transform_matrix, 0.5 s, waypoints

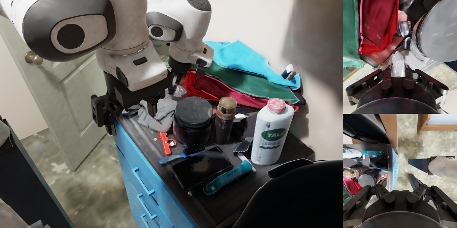R 326 -226 306, -1 -1 -100, -100 0 1, 85. L 587 0 109, -7 22 -97, -75 -65 -9, 33. Camera 172 -588 744, 39 56 -73, 82 -57 0
right matrix: -0.001 -1.000 -0.013 0.326 -1.000 0.001 -0.011 -0.226 0.011 0.013 -1.000 0.306; gripper: 0.085
left matrix: 0.655 -0.752 -0.071 0.587 -0.725 -0.653 0.220 0.000 -0.212 -0.092 -0.973 0.109; gripper: 0.033

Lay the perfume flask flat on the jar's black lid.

left matrix: 0.372 -0.928 -0.032 0.583 -0.913 -0.372 0.166 -0.022 -0.166 -0.033 -0.986 0.165; gripper: 0.000
